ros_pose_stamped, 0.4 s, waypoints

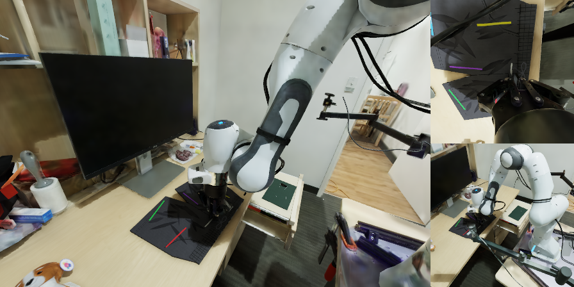R 501 32 27, 0 0 -100, -100 2 0, 12. Camera 277 390 526, 49 -75 -45, -82 -57 6
pose: {position: {x: 0.5012, y: 0.0320, z: 0.0272}, orientation: {x: 0.699, y: -0.715, z: 0.000, w: 0.001}}
gripper: {position: 0.0121}

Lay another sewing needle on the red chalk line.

pose: {position: {x: 0.4860, y: -0.0054, z: 0.0589}, orientation: {x: 0.694, y: -0.720, z: -0.001, w: 0.002}}
gripper: {position: 0.0212}
